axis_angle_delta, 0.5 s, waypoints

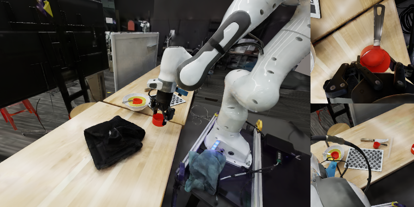R 286 163 74, 2 11 -99, -97 24 1, 72. Camera 32 588 474, 48 -71 -52, -80 -60 8

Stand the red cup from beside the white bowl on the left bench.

position: -5.2 7.5 0.2; rotation: 0.15 0.04 0.99 46.4; gripper: 3.2
